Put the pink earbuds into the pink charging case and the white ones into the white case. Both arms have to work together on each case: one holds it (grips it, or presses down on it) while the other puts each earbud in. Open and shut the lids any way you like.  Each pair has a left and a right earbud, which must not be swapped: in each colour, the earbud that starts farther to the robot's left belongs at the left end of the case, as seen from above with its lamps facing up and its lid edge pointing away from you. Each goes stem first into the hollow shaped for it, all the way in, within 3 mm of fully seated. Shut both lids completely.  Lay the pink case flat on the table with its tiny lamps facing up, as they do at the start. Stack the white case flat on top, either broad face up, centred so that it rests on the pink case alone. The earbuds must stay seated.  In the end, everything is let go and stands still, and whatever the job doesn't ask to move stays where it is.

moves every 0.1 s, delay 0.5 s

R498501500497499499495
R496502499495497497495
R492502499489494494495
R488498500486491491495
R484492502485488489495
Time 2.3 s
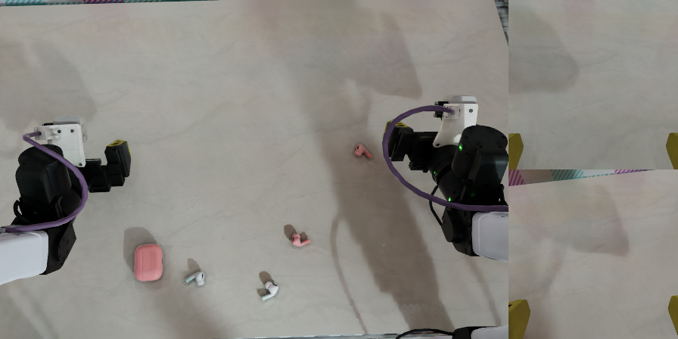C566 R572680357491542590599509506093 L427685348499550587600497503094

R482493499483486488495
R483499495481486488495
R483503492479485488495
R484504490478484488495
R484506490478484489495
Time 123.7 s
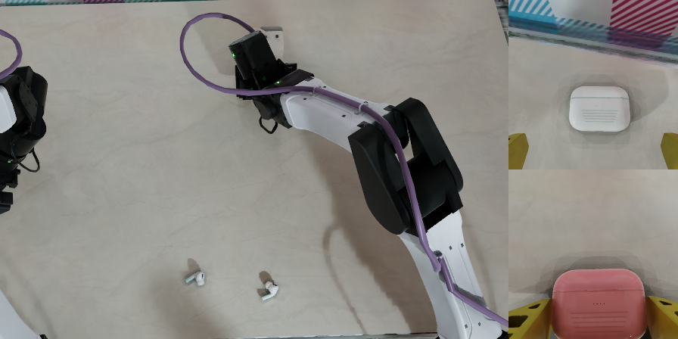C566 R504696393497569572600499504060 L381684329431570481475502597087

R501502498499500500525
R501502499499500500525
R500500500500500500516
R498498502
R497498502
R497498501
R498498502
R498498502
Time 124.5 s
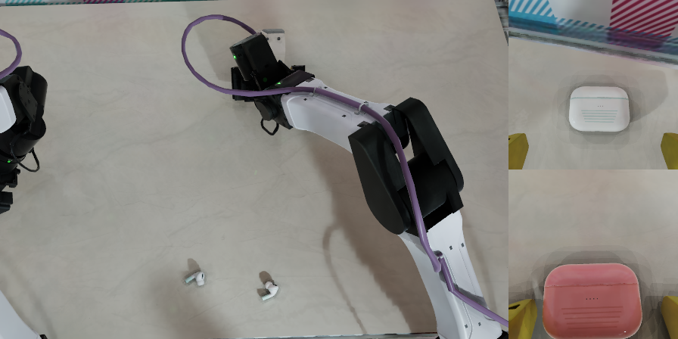C566 R506697392499570572600498504083 L381684329431570481475502597087

R498498502 L497506500
R498497502 L493510501
R498491498 L487519500500501500500
R498485493 L482526499
R498476488 L484526499
R498470484 L488522502
R498465483 L492520502
R497461486503500501500 L494520500497502500500
R496458491505501502500 L494520498496501500500
R496457496506501503500 L495518497496501500500
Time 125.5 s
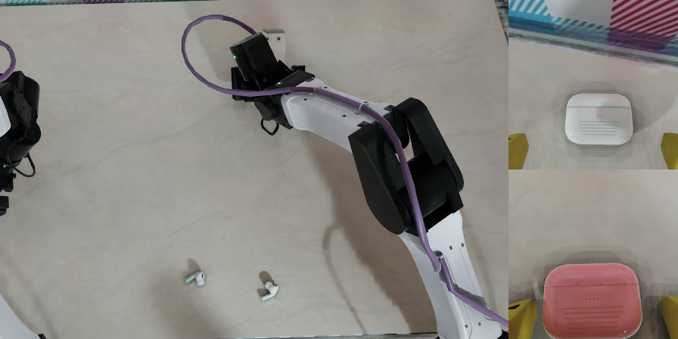C566 R506697392499570571600498504083 L377688328431570482475501597087

R496455500508502504500 L496517496496500500500
R496453501509502505500 L496517496496500500500
R495450502510502505500 L496517496496500500500
R494448503510502506500 L496517496496500500500
R494447504511502506500 L496518495496500500500
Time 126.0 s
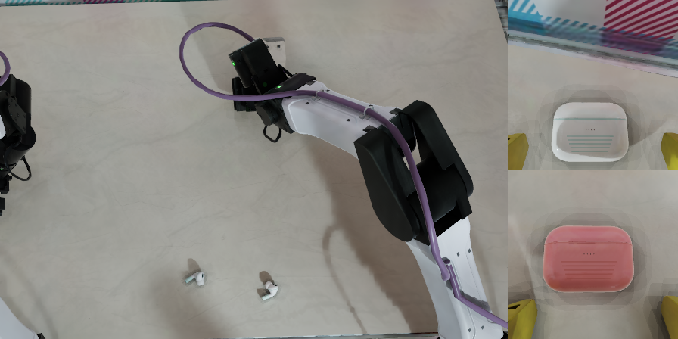C566 R506696385500575566600494506083 L375690330431570484476498597087

R494450505511503506500 L497516496496500500500
R495453506511503506500 L497516495496500500500
R495456506510503506500 L497515496496500500500
R495456507510503506500 L498514496496500500500
R495456507511503506500 L498514496496500500500
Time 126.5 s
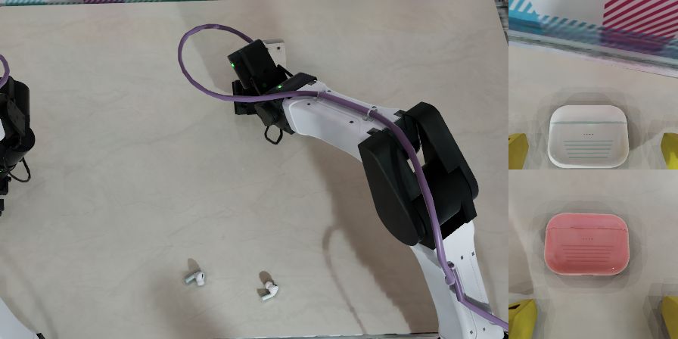C566 R507695383501576565600493507083 L374691330430570485477498597087

R495455508511503506500 L498514496496500500500
R495458508511503506500 L498512496496499500500
R497467509509503505500 L498506497
R499481508507503503500
R500493506504502501500 L499498500
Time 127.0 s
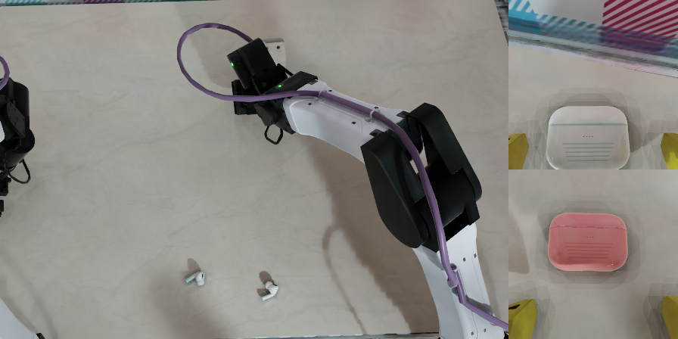C566 R507693382500576565599493507083 L374692330430570485477499597087

R500499504 L500498501
R500501503 L499498501
R499501502 L499498501
R499502501 L500498501
R499503500 L500498501
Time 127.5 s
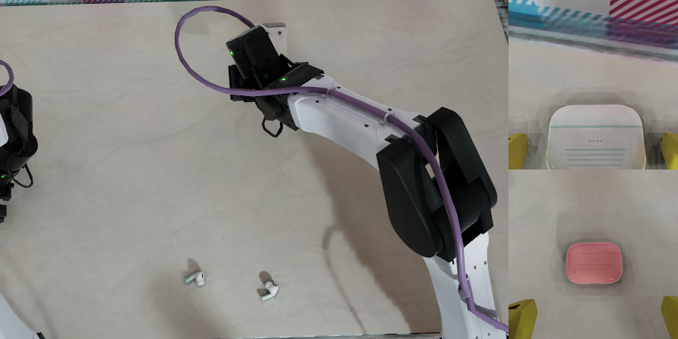C566 R505683383498571571600498505083 L373696328431570482477502597087

R499503500 L500498501
R499503500
R500503500
R500503500
R500503500
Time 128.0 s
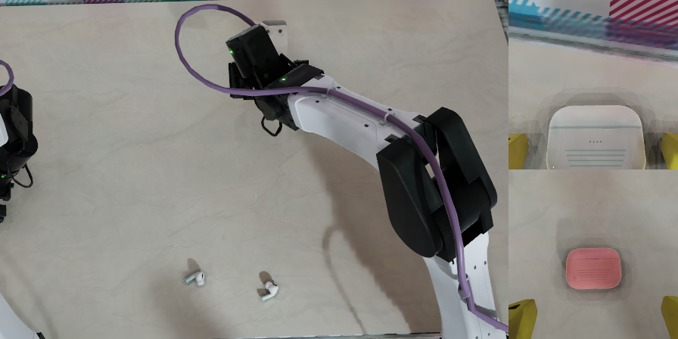C566 R505682384498569572600498504083 L373696328431570482477502597087

R500503500
R500503500
R500503500
R500502500
R500503500
R500502500
R500502500 L500501500
R500502500 L500501500
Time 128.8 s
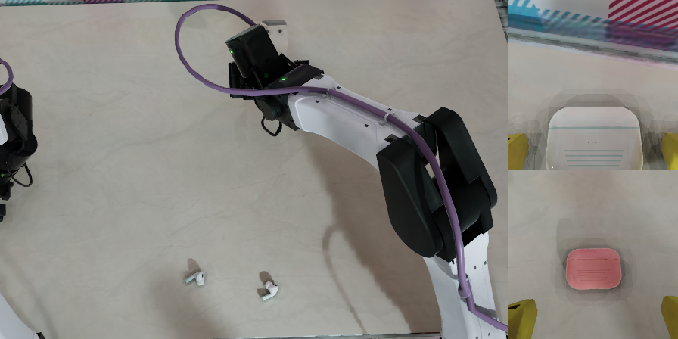C566 R505682384498569572600498504083 L373695328431570482477502597087

R500502500 L501502500
R500502500 L501503500
R500502500 L501503500500501500460
R500502500 L501502500500501500460
R500502500 L500502500501501500478
L500502500501500500487
R500502500 L501502500501501500487
L501502501501501500487
hold
L500502500
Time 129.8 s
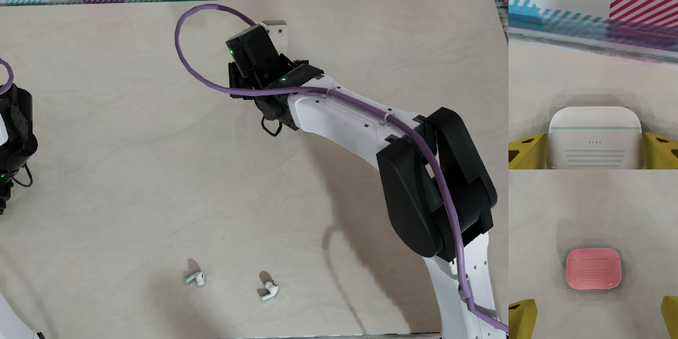C566 R505682384498569572600498504083 L373695328431570481476502597060

L501502499
L501502499
L502502499
L503502499
L503502500
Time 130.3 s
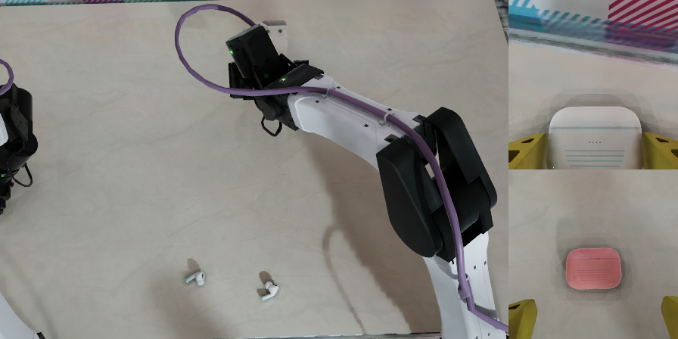C566 R505682384498569572600498504083 L373695328430569482476502597060

L503502499
L503492499
L503481499
L507469499499504498490
L512457500499508499490
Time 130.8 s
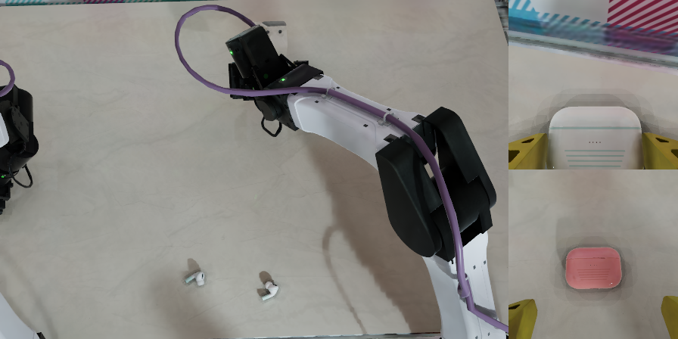C566 R505682384498570572600498504083 L372695328429568482477501597060

L518458500500515502490
L526468500499521504490
L529481498498525506490
L527486504500526508490
L525483510503527509490
L524479515506527510490
L525477517507527510490
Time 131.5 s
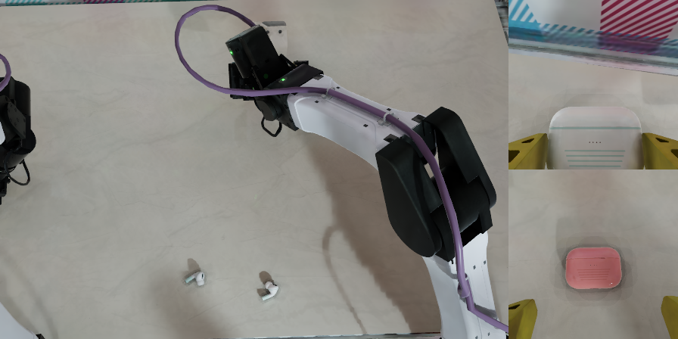C566 R505682384498570572600498504083 L378687328429569491488501599060

L525477517508526510490
L526478518509526510490
L527478518510526509490
L528477519510526509490
L529476520511526508490
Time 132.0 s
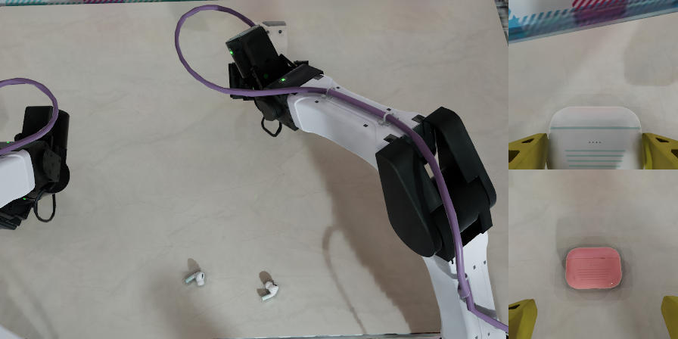C566 R505682384498570572600498504083 L390688325427567512520505598060

L531476521512526507490
L533477521512527505490
L535478522513527504490
L537477524513528502490
L539477524514528501490
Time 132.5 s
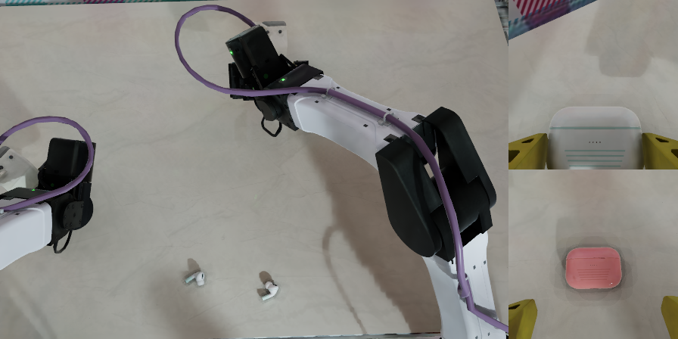C566 R505682384498570572600498504083 L402687326431561539553506584060

L541475525514529500490
L543474524515529500490
L544473525515530499490
L545472524516530498490
L546471524516531497490
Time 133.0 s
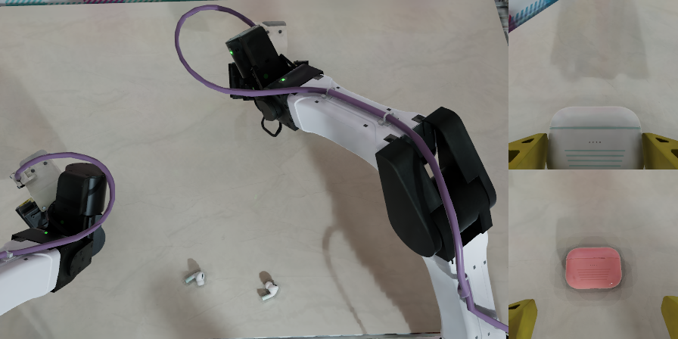C566 R505682384498570572600498504083 L414687328446554565580508560060

L548471524516531496490
L550472524516532496490
L550474522516532496490
L550475520515533496490
R501495497498497499460 L550473520516533495490
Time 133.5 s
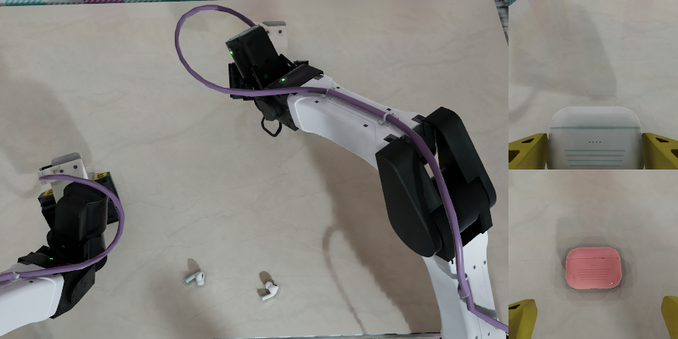C566 R505682384498570572600498504083 L425687331468550580594507533060

R502491494497494498460 L550470521517533494490
R506481487494488495460 L549469521517532493490
R509472480491482493460 L549466522518532493490
R511461475490478492467 L551462524519532492490
R514449475491476493489 L551458526520533491490
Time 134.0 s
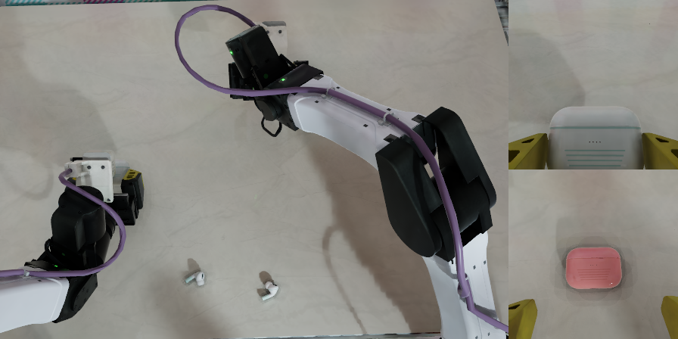C566 R505682384498570572600498504073 L439686336499545589600504498060

R512446475492474494500 L551458525519533490490
R511451473492473494500 L550460523519533490490
R510460471491472494500 L549463521518533490490
R509467469490471494500 L548466519517533490490
R508470469491470496500 L547466517516533490490
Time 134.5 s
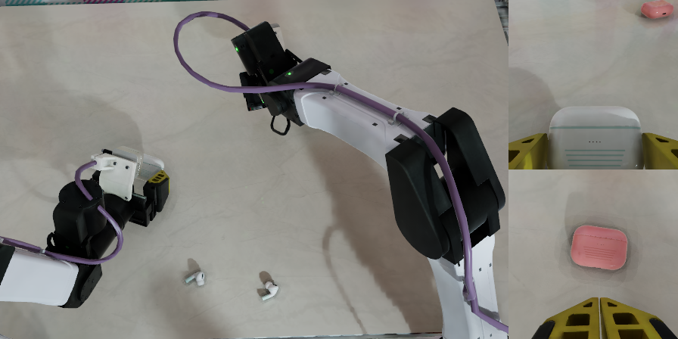C566 R506681380491577563597492522000 L453688339532541585594500465060

R508469469492470498500 L546467516516533490490
R506469470493469499500 L545469515515533490490
R504469471494469501500 L543472513514533490490
R502472472495469503500 L542475512512533491490
R501478472495468504500 L541477510511533491490
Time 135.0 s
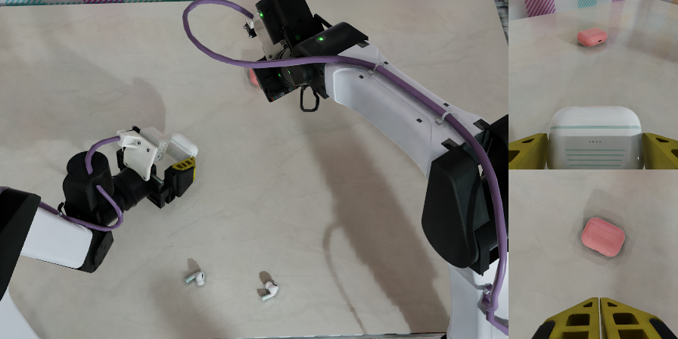C566 R508669375479583551585490552000 L468685346563530571576495435060

R499483474496468505500 L541480508509533491490
R497486476496468506500 L541485506507534492490
R494495479496469507500 L541489505504534492490
R493503481496471508500 L539490502502533493490
R495511482494477506500 L528492498500526494490
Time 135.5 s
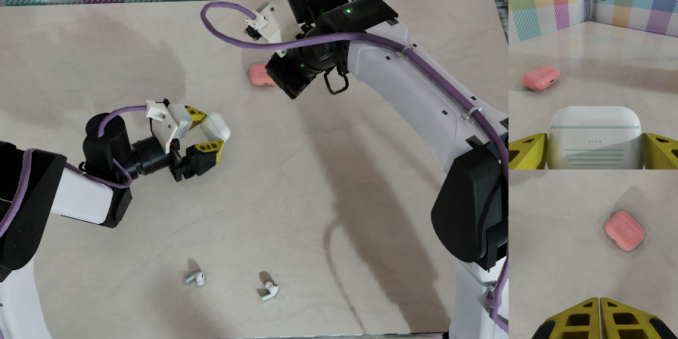C566 R509663371464587535562493578000 L482680354586517547549496413060

R495515483494483505500 L523493496499522496490
R494512486495487504500 L519494497498520496490
R494511487496490504500 L519494500499518496490
R496512489495492504500 L517495500499517497490
R497512490495493503500 L514494498500514497490
